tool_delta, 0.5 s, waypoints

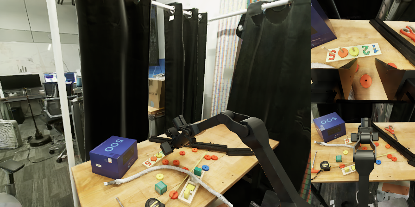R 67 471 774, -42 72 56, 80 0 61, 44. Camera 541, -1 25 97, 100 3 0

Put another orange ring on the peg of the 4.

R474645486446500558501
